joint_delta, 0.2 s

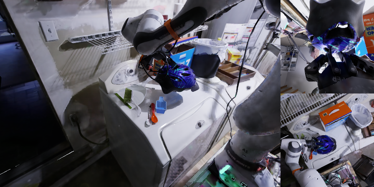R joints -21 4 39 -115 -40 81 137, 452 -46 251, -28 -74 -61, 94 -34 -2, 29. Camera -3 529 558, 65 -49 -58, -59 -81 1

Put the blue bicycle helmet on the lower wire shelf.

R538311506381537582372471
